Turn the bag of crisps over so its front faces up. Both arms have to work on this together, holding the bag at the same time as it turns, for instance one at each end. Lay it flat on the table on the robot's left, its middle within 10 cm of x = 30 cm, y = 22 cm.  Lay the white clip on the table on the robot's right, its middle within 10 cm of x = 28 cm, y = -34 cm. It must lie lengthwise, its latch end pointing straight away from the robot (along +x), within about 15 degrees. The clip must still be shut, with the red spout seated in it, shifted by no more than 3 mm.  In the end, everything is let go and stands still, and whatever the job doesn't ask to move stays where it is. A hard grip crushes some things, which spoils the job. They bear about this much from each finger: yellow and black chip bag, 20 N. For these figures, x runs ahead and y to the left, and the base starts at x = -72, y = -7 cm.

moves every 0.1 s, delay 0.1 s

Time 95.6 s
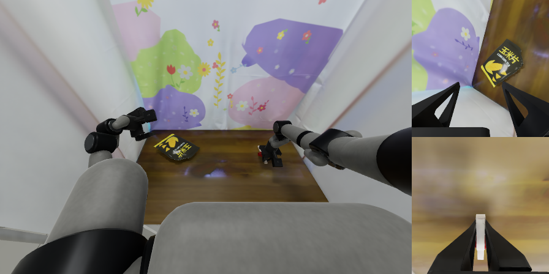C546 R589662354498600492400498502015e582563298 L439603367539567563526558423086e440601251

R503503499
R503503499
R502503499
R502503499
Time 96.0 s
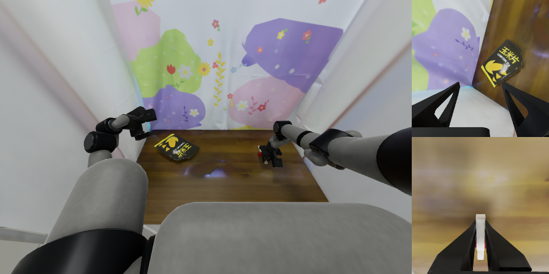C546 R590662354498600492400499502015e582563298 L439602367539567563526558423086e440600251

R501503499
R501502500
R501502500
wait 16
R500501500500500500514
R500500500
R500499500500500500512
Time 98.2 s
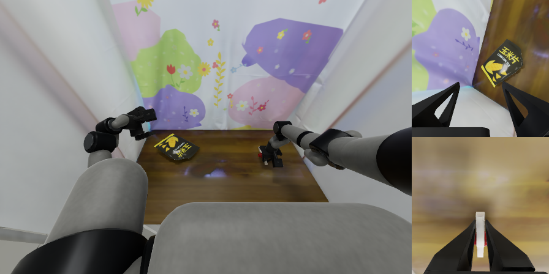C546 R590663353499600492400499502023e582563298 L439602367539567563526558423086e440600251

R500497500
R500492502500500500516
R500487504501500500515
R500478500501500500509
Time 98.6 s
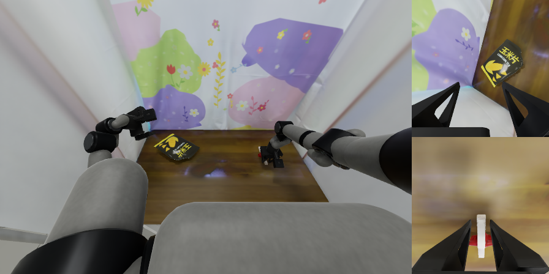C546 R590661352499600491400499503040e585561297 L439601367539567563526558423086e440600251

R502473494
R508465486
R509460478
R508474485
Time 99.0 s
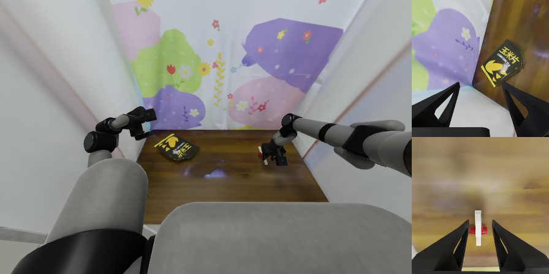C546 R588650348498600491400498502045e595552292 L439601367539567563526558423086e440600251

R509490497
R503501500
R498502499
R498502499
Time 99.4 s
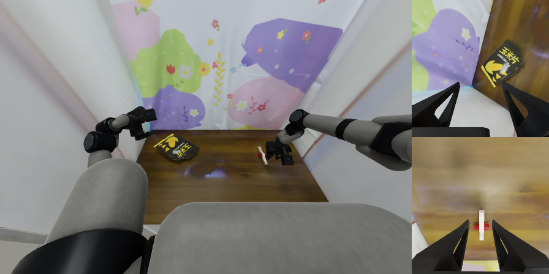C546 R591645346499600492400499502045e600546288 L439601367539567563526558423086e440600251

R498502499
R499503499
R499502500
R499502499
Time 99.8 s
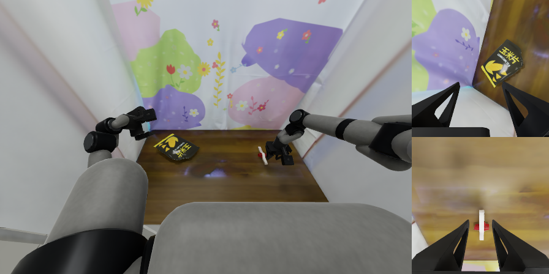C546 R591645346499600492400499502045e600546288 L439601367539567563526558423086e440600251

R499502500
R500502500
hold
hold
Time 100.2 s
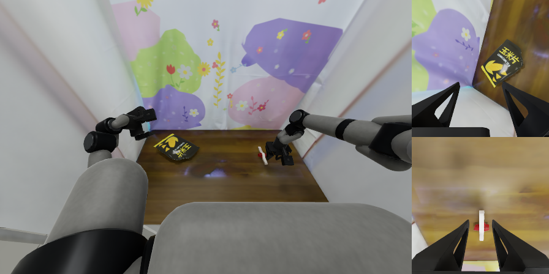C546 R591645346499600492400499502045e600546288 L439601367539567563526558423086e440600251

hold
hold
hold
hold
